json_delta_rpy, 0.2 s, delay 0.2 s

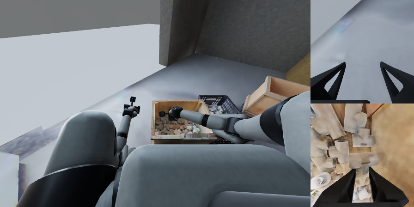R 503 -82 82, 22 -2 -98, 97 -4 22, 33. L 593 273 122, 75 11 -65, -3 -98 -20, 89. Base. Camera 63 60 740, 69 0 -72, 0 -100 0

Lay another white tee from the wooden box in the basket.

{"right": {"position": {"x": -4.7, "y": -4.4, "z": 22.9}, "rotation": {"roll": 0.3, "pitch": 0.2, "yaw": 0.1}, "grip": 0.23}}
